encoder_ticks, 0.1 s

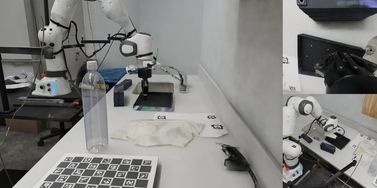R joints 10 25 -16 -130 16 155 -29, 526 -70 20, 0 0 -100, -18 98 0, 17. Camera 635 -1264 387, -10 95 -28, 99 11 -1
2159,2337,1871,567,2227,3814,1721,17

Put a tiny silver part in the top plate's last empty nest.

2158,2339,1873,566,2229,3817,1721,0
